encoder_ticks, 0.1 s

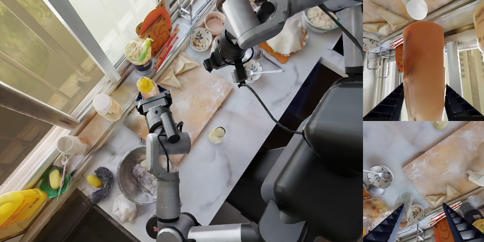R joints -119 -65 95 -100 69 -79 0, 394 -160 267, 0 0 -100, 53 85 0, 76. L joints -53 50 -38 -103 45 47 -117, 566 55 240, 68 -47 -56, 56 83 -2, 64. Camera 296 225 1039, 12 -17 -98, -81 -58 0
697,1309,3127,912,2831,1150,2048,76,1445,2620,1615,877,2556,2580,721,64

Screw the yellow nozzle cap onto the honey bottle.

697,1309,3127,911,2832,1151,2049,76,1369,2538,1611,1060,2529,2562,738,23
